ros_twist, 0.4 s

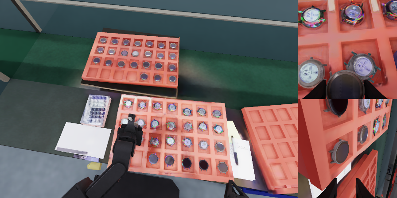R 232 -362 135, 82 -3 -57, 57 -1 82, 21. L 406 51 118, 69 0 -72, -3 -100 -2, 42. Camera 238 -44 795, 42 6 -90, 15 -99 0

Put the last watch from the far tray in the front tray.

right_twist: {linear: {x: -0.016, y: -0.002, z: 0.027}, angular: {x: 0.00, y: 0.00, z: 0.00}}
right_gripper: {position: 0.021}
left_twist: {linear: {x: -0.226, y: -0.055, z: -0.006}, angular: {x: 0.00, y: 0.02, z: -0.08}}
left_gripper: {position: 0.035}
